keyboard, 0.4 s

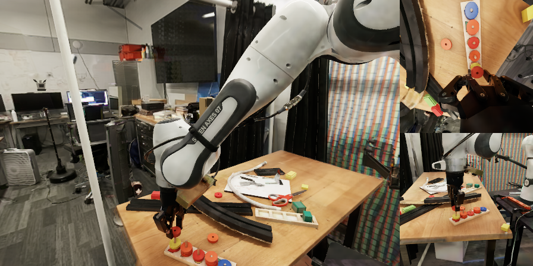R -87 436 503, 1 100 0, -55 1 -84, 36. Camera 512, -1 25 97, 100 2 0

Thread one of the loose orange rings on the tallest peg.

> d3 f8 s1 x36
